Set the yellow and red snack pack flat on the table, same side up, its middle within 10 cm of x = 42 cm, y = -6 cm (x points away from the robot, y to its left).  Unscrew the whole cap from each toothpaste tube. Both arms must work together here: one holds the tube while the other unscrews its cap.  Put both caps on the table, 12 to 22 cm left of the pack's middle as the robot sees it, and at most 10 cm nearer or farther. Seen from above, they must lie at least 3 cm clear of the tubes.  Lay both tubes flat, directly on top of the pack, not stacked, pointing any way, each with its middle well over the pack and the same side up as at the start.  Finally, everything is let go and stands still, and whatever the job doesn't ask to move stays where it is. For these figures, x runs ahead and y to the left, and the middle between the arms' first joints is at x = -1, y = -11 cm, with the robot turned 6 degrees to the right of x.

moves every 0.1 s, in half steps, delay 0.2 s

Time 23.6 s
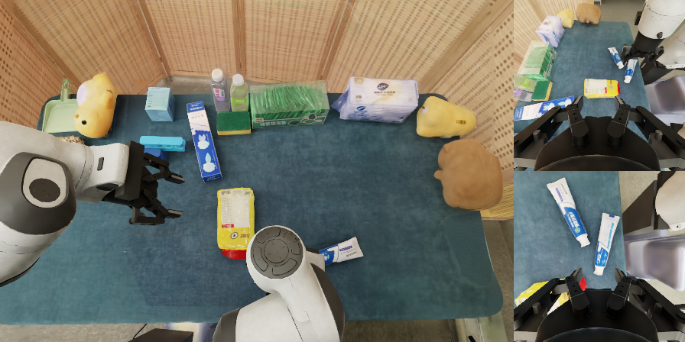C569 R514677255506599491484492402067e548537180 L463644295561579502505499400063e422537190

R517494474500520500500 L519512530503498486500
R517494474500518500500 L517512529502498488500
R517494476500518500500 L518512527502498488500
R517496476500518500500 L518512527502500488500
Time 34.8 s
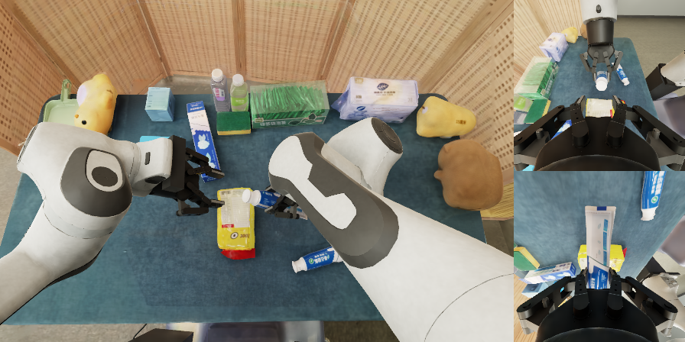C569 R510666300449586491506493400038e550541211 L484646300569572504506500400055e426536199

R458472524505492523490 L534492518
R459472520504492520490 L532494517
R461474514504494518490 L528494518
R461474508503496516490 L523496519
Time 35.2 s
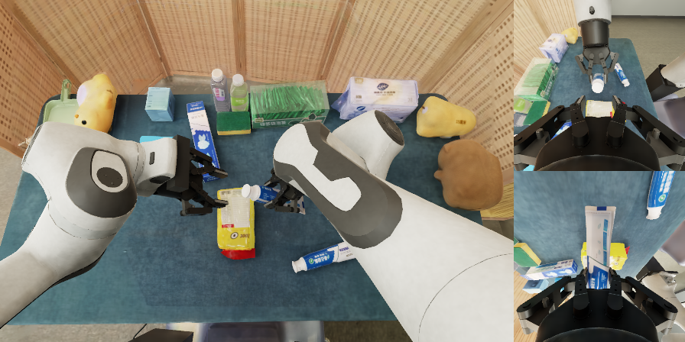C569 R510665302447584490508493401038e550542213 L486645300569572504506500400055e427536199

R463474504503496516490 L521496518
R461474501503496516490 L521496518
R461474501503496516490 L521496518
R467476503504496514490 L518500517
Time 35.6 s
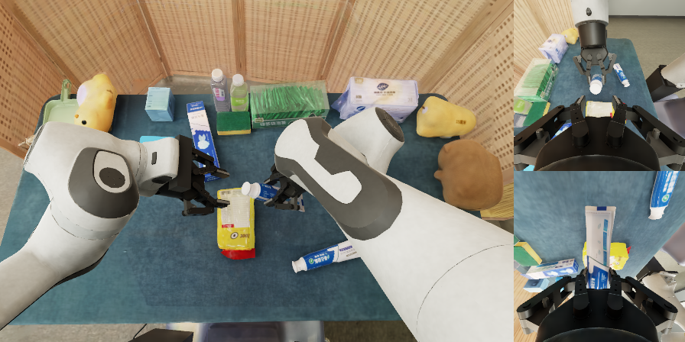C569 R509665303446583490509494401038e550542214 L486645300570572505507500400055e427536199

R476482502503498510490 L510504514
R484490499 L502506511
R491496497 L497506508
R495500496 L497502503
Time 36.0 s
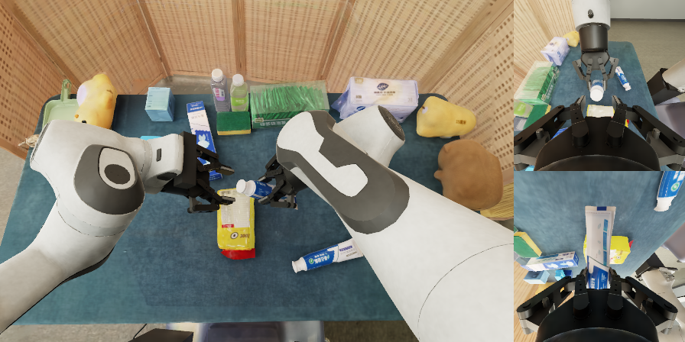C569 R506662304441580490511496401038e550542214 L489644302571571505507500400055e427537200

R499500496
L499496496
R503500497 L499496496
R503500497 L499496496
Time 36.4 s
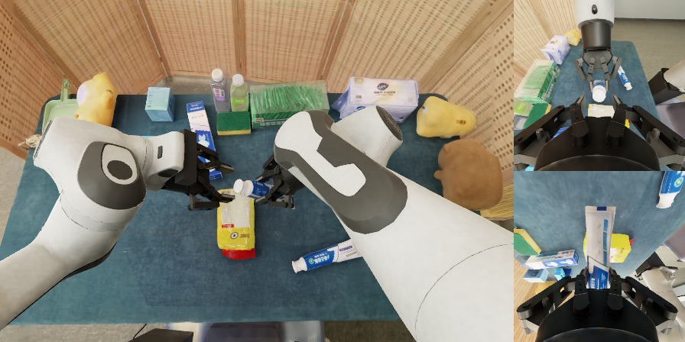C569 R505662304441580490511496401038e549542214 L489645303570571505508499400055e428537202

R503500497 L499496496
R503500497 L499496496
R503500497 L499496496
R503500497 L499496496
R503500497 L499496496
